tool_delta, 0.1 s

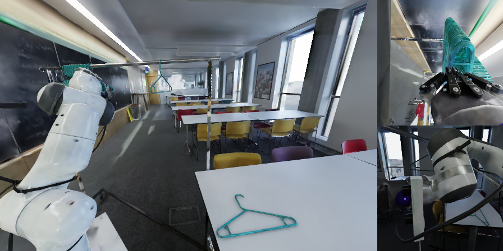R -790 39 1029, -77 -2 64, 1 -100 -3, 9. Camera 683, -1 28 96, 100 3 0

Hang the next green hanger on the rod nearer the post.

R486518471501500500491
